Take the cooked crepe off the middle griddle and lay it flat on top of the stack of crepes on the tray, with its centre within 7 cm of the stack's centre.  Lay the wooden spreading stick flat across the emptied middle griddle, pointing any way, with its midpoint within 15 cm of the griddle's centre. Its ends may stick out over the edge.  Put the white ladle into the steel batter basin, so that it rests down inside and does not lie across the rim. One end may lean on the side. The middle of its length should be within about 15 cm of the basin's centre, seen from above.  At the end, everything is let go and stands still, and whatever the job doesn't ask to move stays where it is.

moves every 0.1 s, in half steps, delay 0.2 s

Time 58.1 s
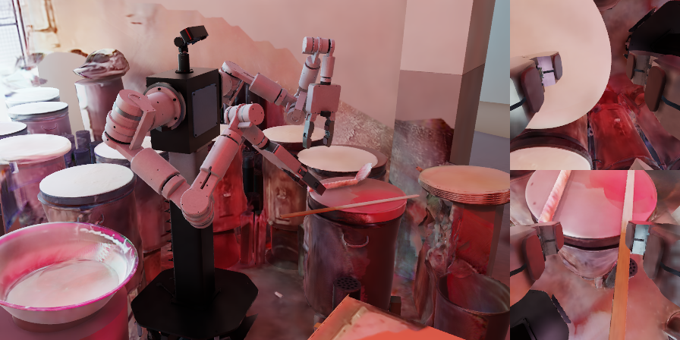C520 R560673672569565533546497411100e456650577 L573667781491600498412492454102e557625818

R539512618515498477500e486542543
R519502610512494481500e486536537
R505500588509492484500e487526528
R499500554507494489500e490516514
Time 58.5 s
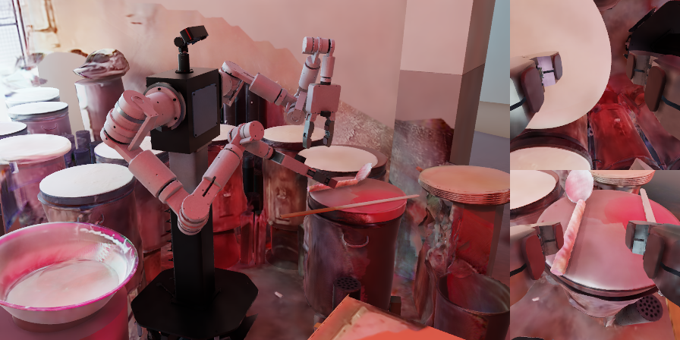C520 R571674696579547540546499411100e454658585 L573667781491600498412492454102e557625818

R497502520e496506506
R500502504
hold
hold
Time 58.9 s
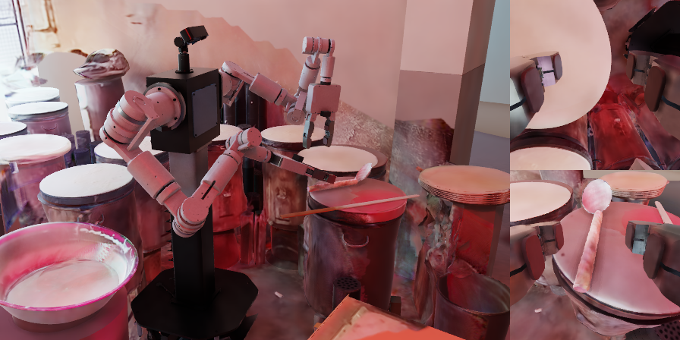C520 R571675703580542543548499412100e452661589 L573667781491600498412492454102e557625818

hold
R516518513e505502513
R545556537e508508533
R548566542e508510540
R521538522e504506522
R505508507
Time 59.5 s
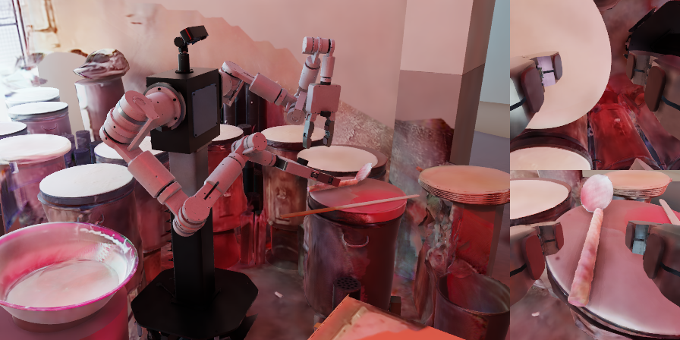C520 R578683708580542543548499412100e453662592 L573667781491600498412492454102e557625818

hold
hold
hold
hold
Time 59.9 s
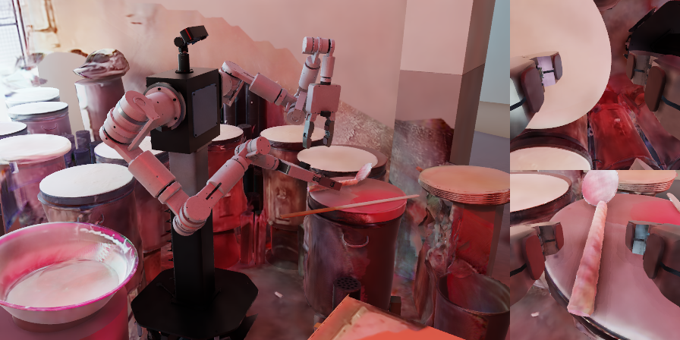C520 R578684709580543543548499412100e453663594 L573667781491600498412492454102e557625818

R500502500500500500460
R499504498500500500460
R499506498500500500496
R500506500500500500490
R500504500
R500504500500500500505
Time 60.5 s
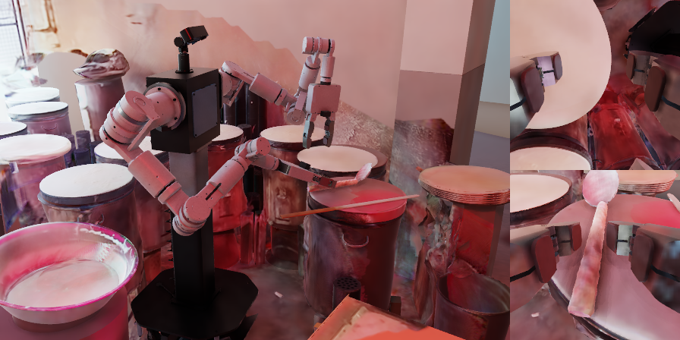C520 R578685709580542543548499412039e453663594 L573667781491600498412492454102e557625818

R500504500
R500506500
R500506500500500500511
R502506499
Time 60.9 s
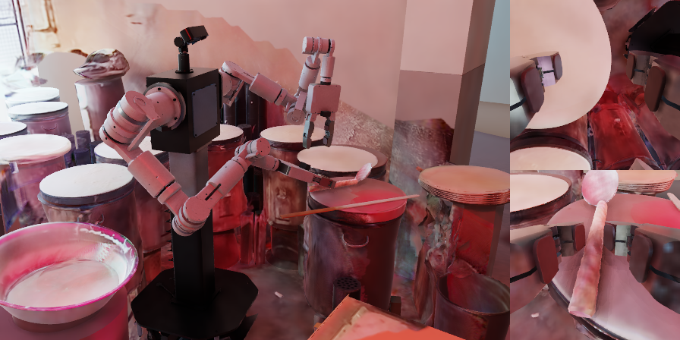C520 R578685709580542543548499412046e453663594 L573667781491600498412492454102e557625818

R501506497
R499504498500500500509
R500502500500500500460
R500500500500500500460e507492495
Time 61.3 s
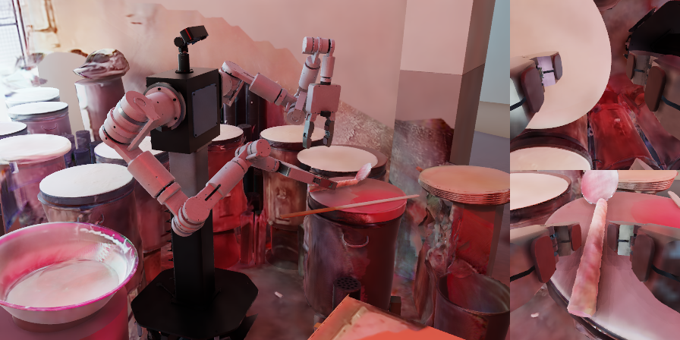C520 R578686709580542543548500412040e453663594 L573667781491600498412492454102e557625818

R500500500500500500481e507492495
R501500497500500500495
hold
hold
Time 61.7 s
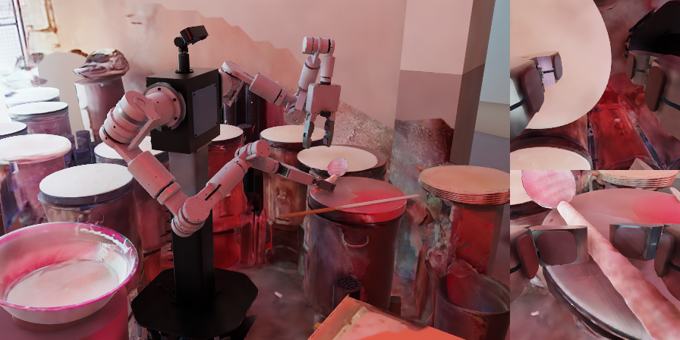C520 R578687709579543543548500412003e453663593 L573667781491600498412492454102e557625818

hold
hold
hold
hold
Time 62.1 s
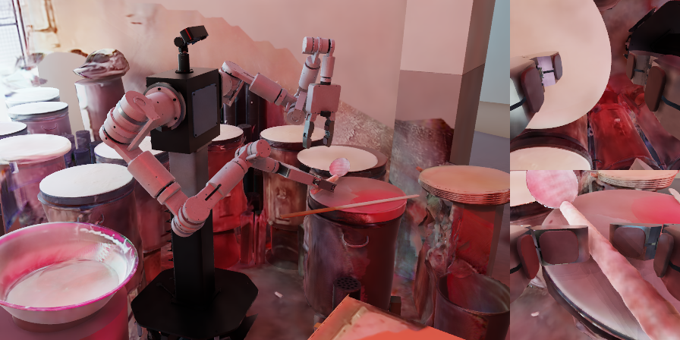C520 R578687709580543543548500412003e453663593 L573667781491600498412492454102e557625818

hold
R486474497
R473446491
R461418487
R455404482
R463416486
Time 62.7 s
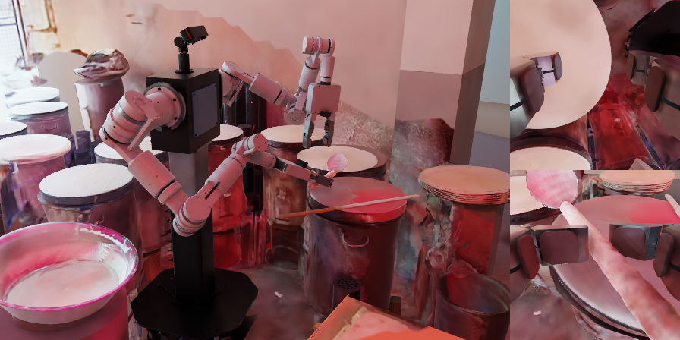C520 R573678707579543543548500412003e454661591 L573667781491600498412492454102e557625818

R472436489
R485468495
R496488500
hold
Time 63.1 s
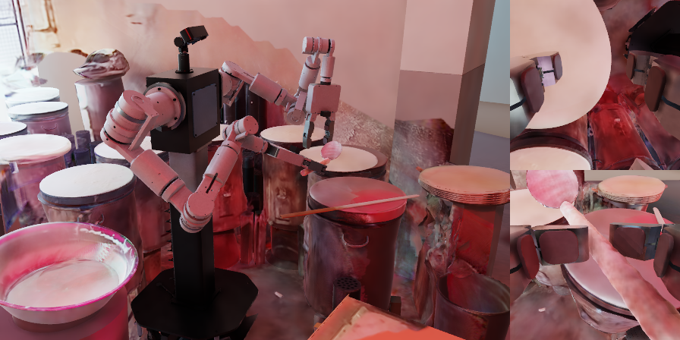C520 R567665705580542543548500412003e457657589 L573667781491600498412492454102e557625818

hold
R500502494498502501500e501500502
R496510478497502503500e497498492
R489520459495500508500e492496479
R485528437492500514500e488494468
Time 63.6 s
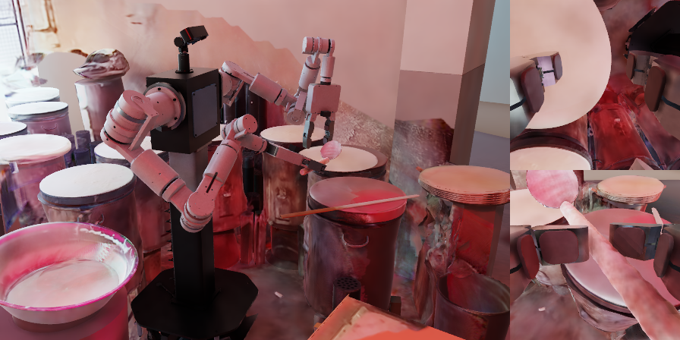C520 R566666703579544542547500412003e457657588 L573667781491600498412492454102e557625818

R477530421491498516500e483492459
R465528411492496518500e477490449
R452522405492494520500e474488446
R437512404491490521500e470484443
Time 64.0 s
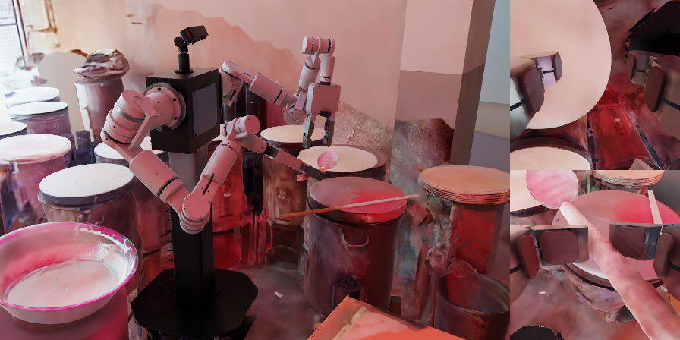C520 R560672688572555541549500413003e454655581 L573667781491600498412492454102e557625818

R423500407492486520500e467482440
R411484414495482517500e460482438
R398470420497478514500e456480438
R388454428499472509500e454478438
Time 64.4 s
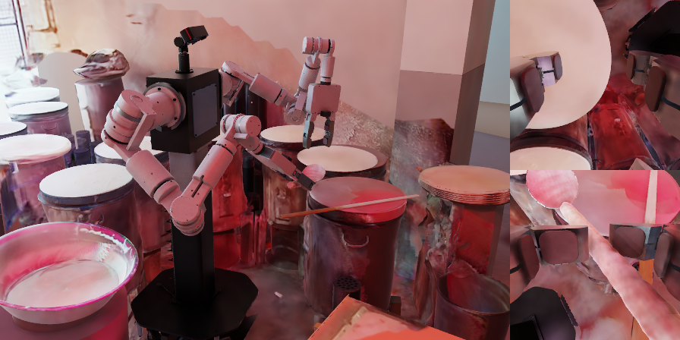C520 R543673670558568545559503419003e447652569 L573667781491600498412492454102e557625818

R383442437500470504500e451478443
R378434441500470500500e453476447
R377428450500468496500e452478452
R377430456500468494500e454478457
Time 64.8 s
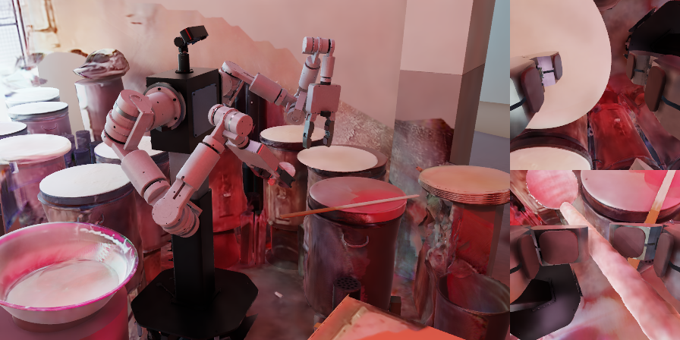C520 R517662657543570557576506435003e437647557 L573667781491600498412492454102e557625818

R384432462501468491500e458478462
R391438466500470489500e460482468
R405448469500476489500e465484475
R423458477501480491500e472488481
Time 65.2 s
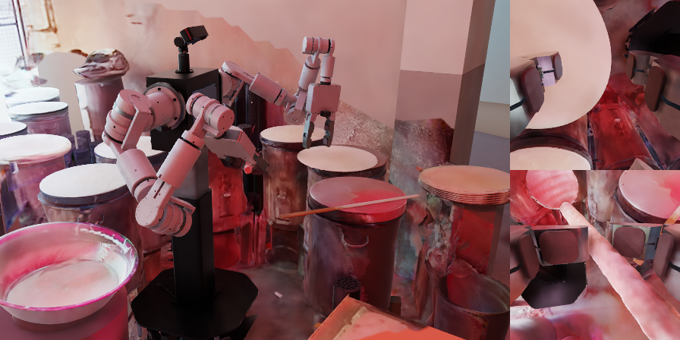C520 R491648650532568566590501456003e429643549 L573667781491600498412492454102e557625818

R443470483500484494500e480490486
R468482488500492496500e488494492
R490494495e494498496
hold
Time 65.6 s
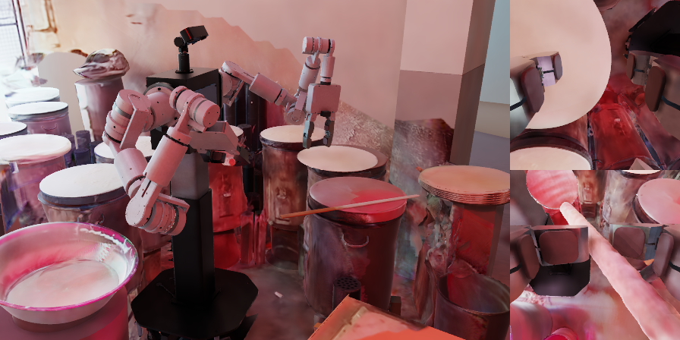C520 R478641646528566570594496467003e424641546 L573667781491600498412492454102e557625818

hold
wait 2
R497502499e499498498
R493510494498498501500e488500496
R485520488496496501500e471500491
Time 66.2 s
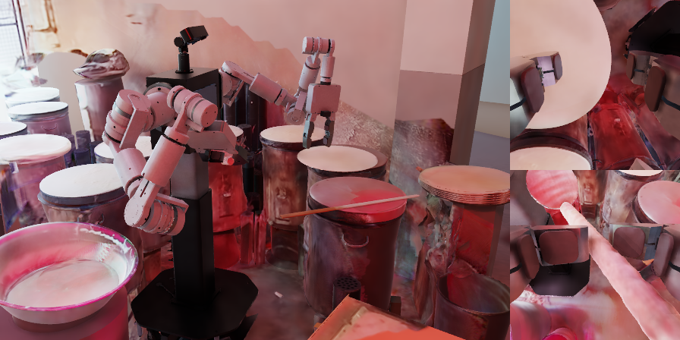C520 R478641646528566570594496466003e422641545 L573667781491600498412492454102e557625818

R477532483497494503500e451502488
R470542477497494503500e433506486
R461550474496492506500e420502487
R451556471496490508500e411494484
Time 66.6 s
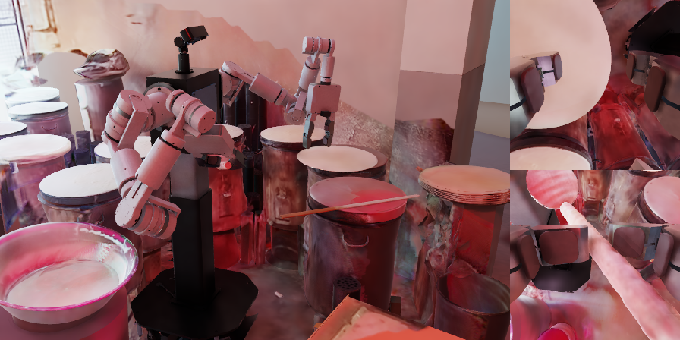C520 R474647643524568569596496471003e413641544 L573667781491600498412492454102e557625818

R441560468496490508500e399488486
R433560467496488508500e391478487
R422560469497486510500e390464490
R414560468498486511500e388452492
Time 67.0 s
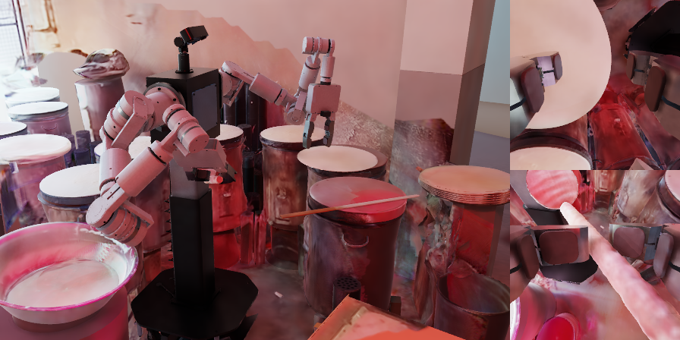C520 R462658637515571569598498480003e394638541 L573667781491600498412492454102e557625818

R407556468498486511500e390438496
R403552468499484513500e395422498
R397544470499484513500e404408501
R396538472500484513500e413398507
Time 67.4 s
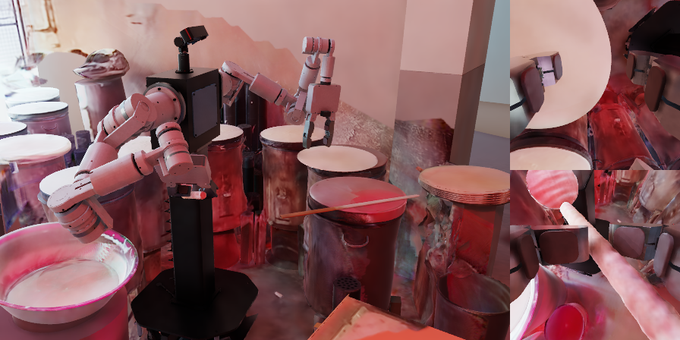C520 R443669631501572570600505493003e372626540 L573667781491600498412492454102e557625818

R394530473502484512500e426388508
R392524474501484515500e444380510
R395516475501484515500e464374511
R401508475502482512500e478374515
